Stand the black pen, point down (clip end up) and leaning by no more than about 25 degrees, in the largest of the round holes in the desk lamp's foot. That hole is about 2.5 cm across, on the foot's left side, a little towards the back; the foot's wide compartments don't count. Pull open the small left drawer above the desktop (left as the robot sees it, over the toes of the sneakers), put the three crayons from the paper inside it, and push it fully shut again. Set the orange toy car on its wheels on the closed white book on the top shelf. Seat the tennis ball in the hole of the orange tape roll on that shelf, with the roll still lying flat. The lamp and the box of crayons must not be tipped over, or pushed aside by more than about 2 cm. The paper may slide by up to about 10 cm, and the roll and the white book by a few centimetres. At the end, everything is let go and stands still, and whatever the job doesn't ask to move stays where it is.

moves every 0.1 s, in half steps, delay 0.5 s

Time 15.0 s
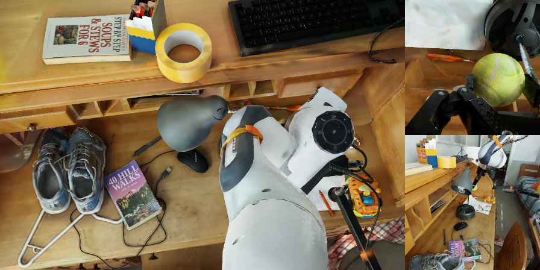C569 R551715334504592538401508491062e503595221

R433388457513510499490
R421376476511508504490
R407364492507506509490
R403358501506504511490
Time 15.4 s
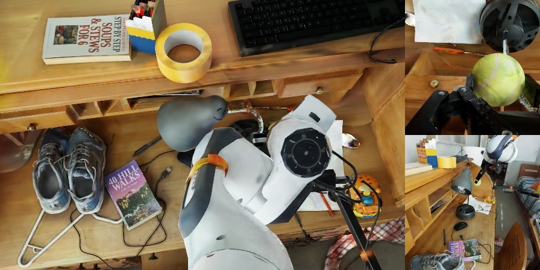C569 R542699326512590543401515498062e493588206

R404356510506504511490
R405358517506504513490
R404372531508502514490
R403384546508500512490
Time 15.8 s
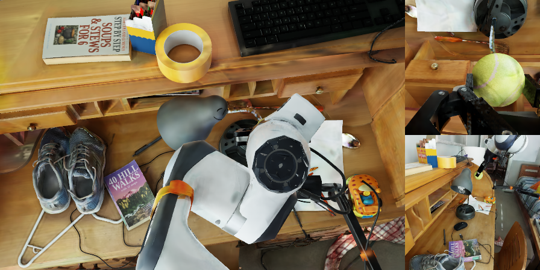C569 R532683324513587547401514502062e485585193

R410408555508500512490
R417430558508500512490
R427444560507500509490
R448462551505500508490
